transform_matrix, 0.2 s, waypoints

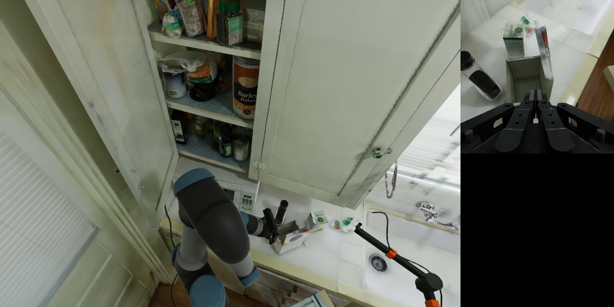R 367 150 238, 67 -11 -74, -15 -99 0, 1. Camera -5 -200 1322, 25 60 -76, 93 -37 1
matrix: 0.731 -0.153 0.665 0.367 -0.110 -0.988 -0.106 0.150 0.674 0.005 -0.739 0.238; gripper: 0.001

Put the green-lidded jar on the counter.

matrix: 0.689 -0.048 0.723 0.359 -0.030 -0.999 -0.039 0.183 0.724 0.005 -0.690 0.320; gripper: 0.000
